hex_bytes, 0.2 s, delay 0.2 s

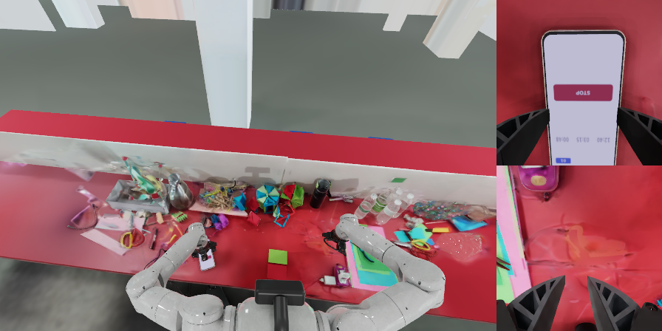R 462 1146 477, 2 98 17, -99 0 11, 26. L -239 1265 436, 1 100 0, -95 1 -32, 79. Camera 1279, 0 75 66, 100 -1 0

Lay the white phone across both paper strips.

800800800800800800B398007FD76680080080040E
